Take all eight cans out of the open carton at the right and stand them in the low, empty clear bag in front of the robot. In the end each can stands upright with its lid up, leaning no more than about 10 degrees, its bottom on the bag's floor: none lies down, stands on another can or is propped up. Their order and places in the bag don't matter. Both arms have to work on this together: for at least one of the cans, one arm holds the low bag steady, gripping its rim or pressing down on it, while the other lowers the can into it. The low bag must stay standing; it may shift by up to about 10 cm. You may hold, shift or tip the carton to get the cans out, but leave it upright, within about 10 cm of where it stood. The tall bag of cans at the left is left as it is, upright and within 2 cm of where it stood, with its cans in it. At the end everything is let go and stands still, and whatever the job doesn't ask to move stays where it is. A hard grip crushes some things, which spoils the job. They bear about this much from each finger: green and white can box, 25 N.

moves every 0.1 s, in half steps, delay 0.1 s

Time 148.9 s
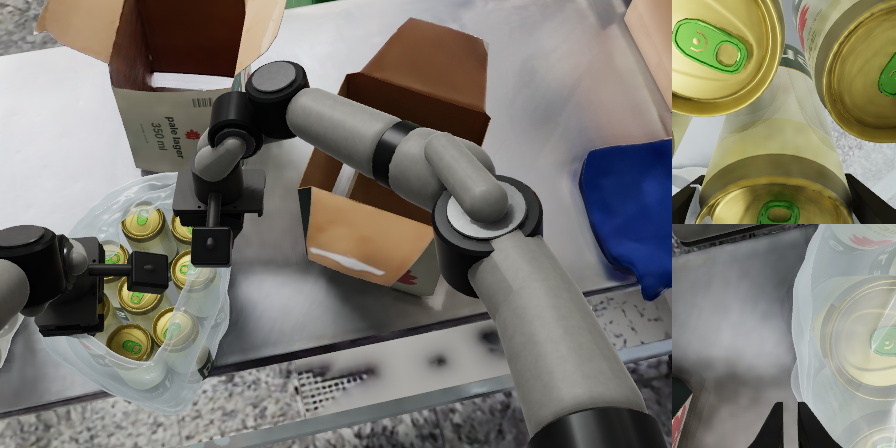C563 R469733361500597474400500502006e533654325 L427736339496600497510497401056e424629272

Re491494496 L497530504
L500512508504500501514
L499506506504500501507
L499502504
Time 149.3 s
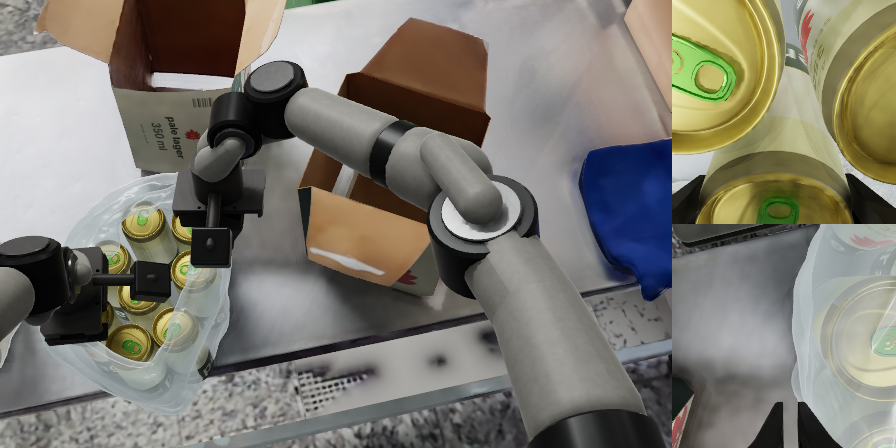C563 R469733360500597474400501502006e532653325 L427741339497600497510497401057e423631273

hold
R500498502500500500516 L498476500
R502498502500500500516 L498448500
R500498500500500502514 L502426502
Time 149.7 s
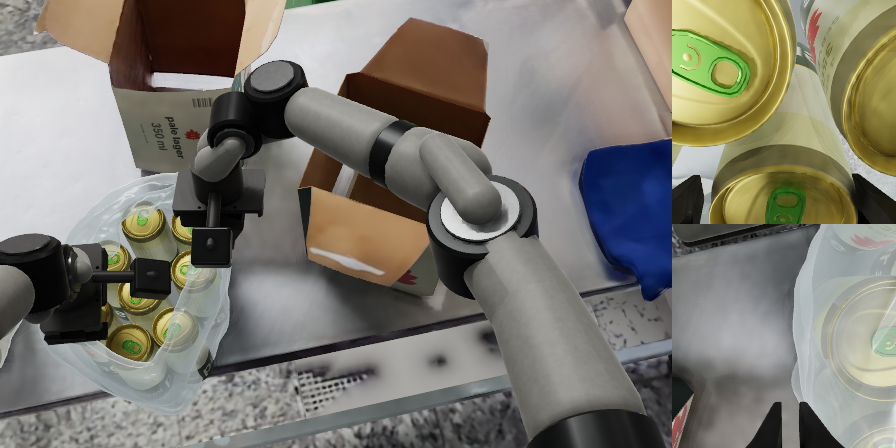C563 R469733361500597474400501502013e532653325 L427738340496600498510499400062e424630272

R496498497 L500422502
L502434500
R496468497 L506422499
R498438498 L507408497
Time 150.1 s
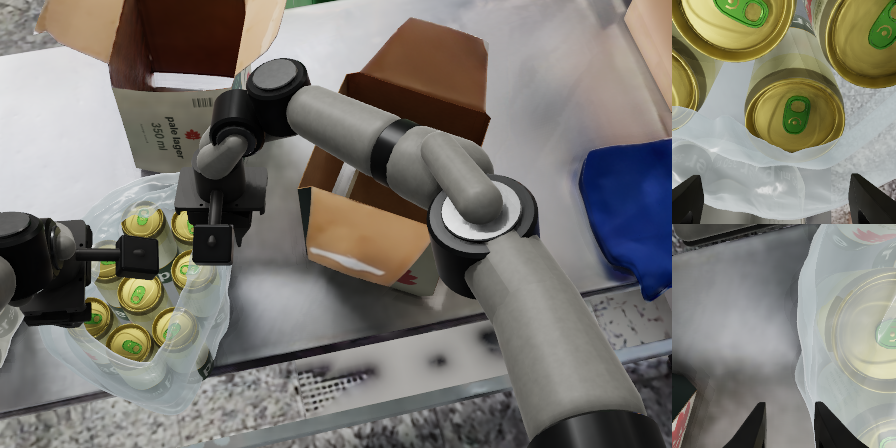C563 R469733361500597474400501502020e532653325 L425726340494600499510500401062e425624267

R502404502 L505392503501500496507
R505392505 L505392503500500498507
R517386507502500498511 L506396499500500498510
R527384507502500500511 L504396501500500498507
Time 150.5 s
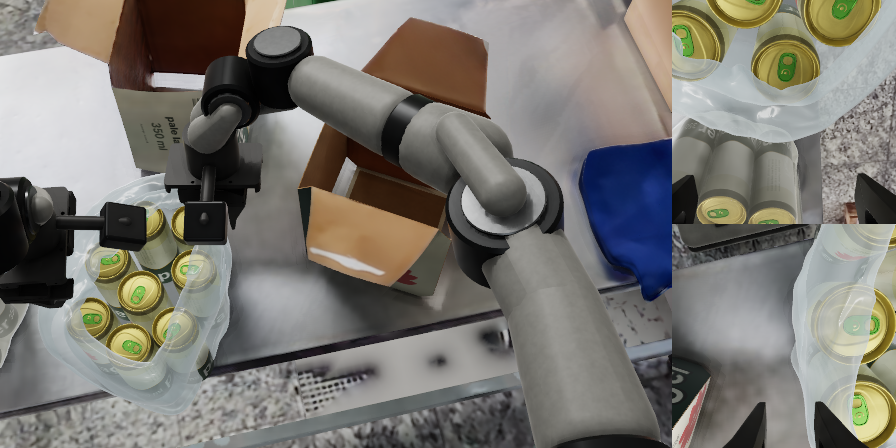C563 R469715360500596473400500501022e536644323 L426704340495600498510498400069e428617258

R533414509502502500525 L502436502
R529446508502502500520e513464484 L502478502
R520466502500500498511e503474486 L505506495
R518476504 L505508493
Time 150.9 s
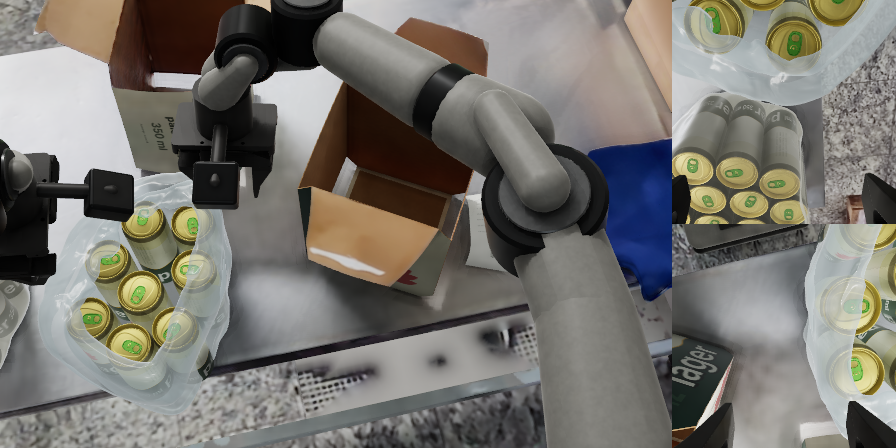C563 R475700361499596474400499503048e540635321 L426692341494600500510500400074e429614254

R512478502 L505508495
R512482502 L503506495
R512484500 L501504496
R508484500e496484489
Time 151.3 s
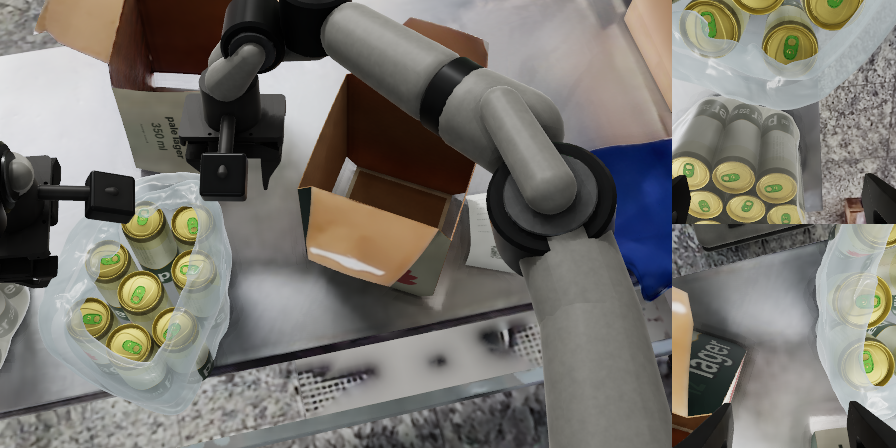C563 R477697362500597474400501503049e541633319 L426693341495600499510499401074e429614255

R508486500e492484488
R509486504
R502490498
R502496498
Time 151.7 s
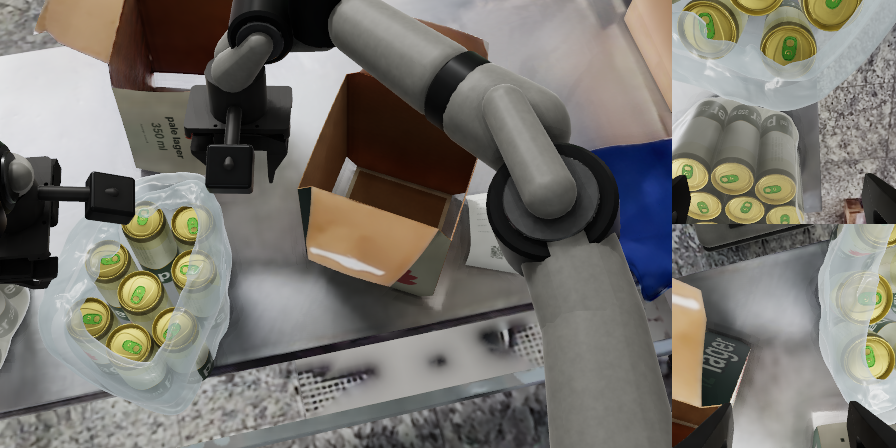C563 R478694362499597474400500503049e540631318 L426693341495600499510499401074e429615254

hold
hold
hold
hold
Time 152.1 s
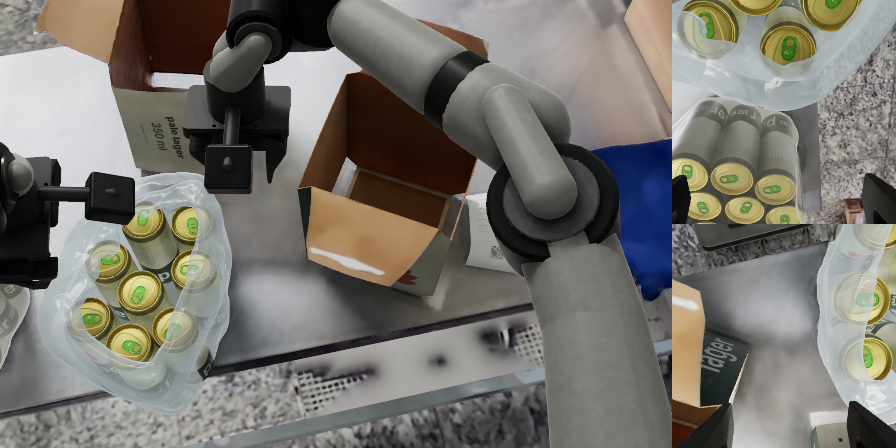C563 R478693362499597474400500503049e540630318 L426693341495600499510499401074e429615254

hold
hold
hold
hold
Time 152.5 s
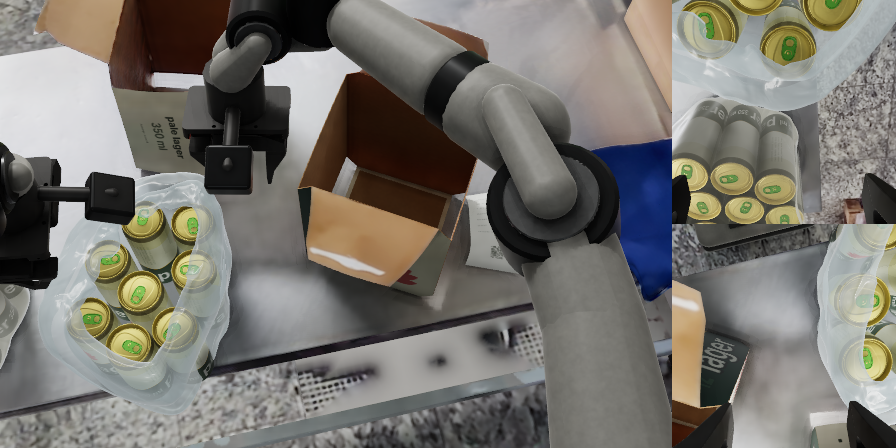C563 R478693361499597474400500502049e540630318 L426693341495600499510499401074e429615254

hold
hold
hold
hold
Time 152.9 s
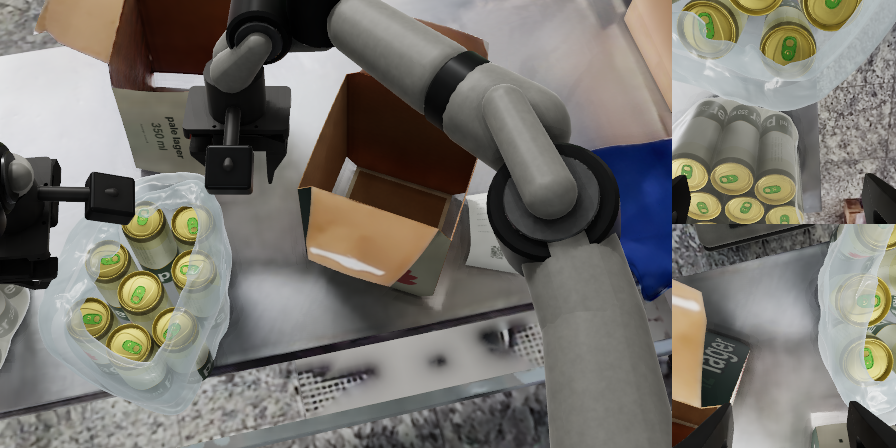C563 R478693361500597474400500502049e540630318 L426693341495600499510499401074e429615254

hold
hold
hold
hold
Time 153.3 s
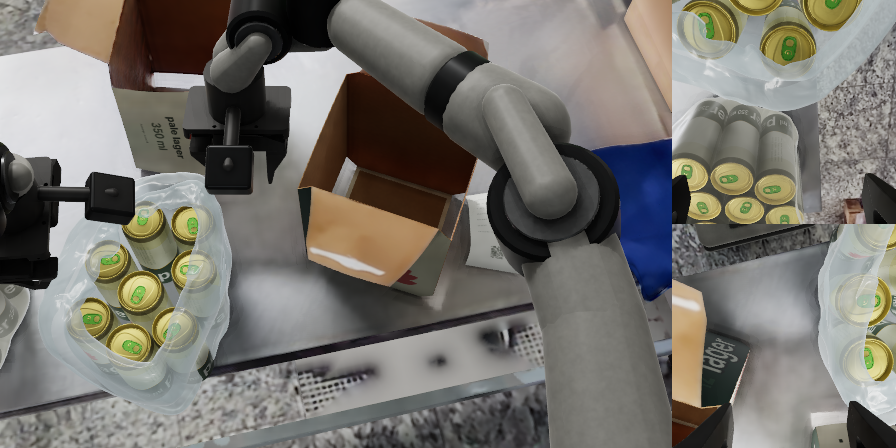C563 R478693361500597474400500502049e540630318 L426693341495600499510499401074e429615254

done
